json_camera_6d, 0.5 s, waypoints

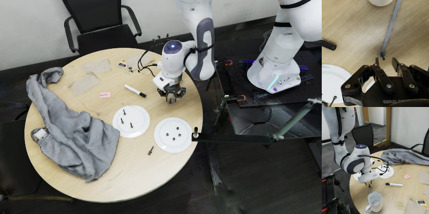R 53 -40 1058, 2 54 84, 99 9 -8, 40. Camera 925, 0 -53 -85
{"arm": {"position": [0.053, -0.040, 1.058], "rotation": [0.124, -0.840, 0.529, 0.992, 0.093, -0.085], "gripper": 0.040}}

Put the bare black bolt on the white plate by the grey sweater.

{"arm": {"position": [0.047, -0.037, 1.065], "rotation": [0.139, -0.838, 0.527, 0.990, 0.115, -0.078], "gripper": 0.040}}
